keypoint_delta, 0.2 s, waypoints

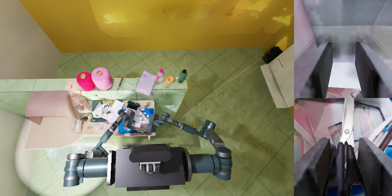R 12 1338 317, -38 90 20, 23 -11 97, 26. L -123 1352 326, 27 96 -6, 27 -1 96, 22. Camera 1379, 0 92 39, 100 0 0

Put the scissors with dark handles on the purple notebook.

R523491494507497525495502475 L500500500499500496501500504
